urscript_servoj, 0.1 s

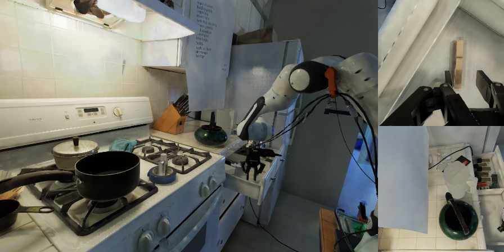R joints -15 41 -23 -110 28 135 1, 459 -339 60, -9 15 -98, 83 55 0, 37. Camera 259 671 544, 53 -82 -22, -83 -55 8
servoj([-0.2687, 0.7101, -0.3960, -1.9160, 0.4829, 2.3645, 0.0202])
rq_move(146)

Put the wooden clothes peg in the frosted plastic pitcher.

servoj([-0.2731, 0.7409, -0.3823, -1.9230, 0.5013, 2.4198, 0.0075])
rq_move(147)
